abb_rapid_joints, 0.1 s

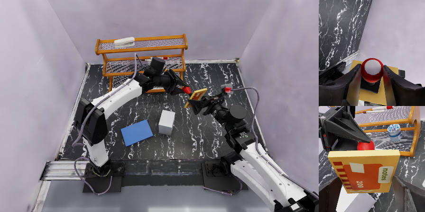R joints 23 38 25 11 -8 23, 265 -153 253, 86 51 -2, 47 -80 -38, 80. L joints -39 107 92 -21 27 -82, 336 -99 245, 29 -80 -52, 33 -43 84, 35. Camera -128 12 853, 51 1 -86, 0 -100 -2
T_ROB_R: MoveAbsJ [22.9,37.6,25.4,11.4,-8.2,22.5], vmax, fine, tool0;
T_ROB_R: g_MoveTo 79.7;
T_ROB_L: MoveAbsJ [-38.6,106.6,91.8,-21.0,26.6,-81.5], vmax, fine, tool0;
T_ROB_L: g_MoveTo 34.6;

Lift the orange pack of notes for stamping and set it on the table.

T_ROB_R: MoveAbsJ [23.2,37.7,25.6,12.8,-7.1,22.2], vmax, fine, tool0;
T_ROB_R: g_MoveTo 39.2;
T_ROB_L: MoveAbsJ [-40.0,106.7,92.1,-22.9,32.3,-81.2], vmax, fine, tool0;
T_ROB_L: g_MoveTo 0.0;
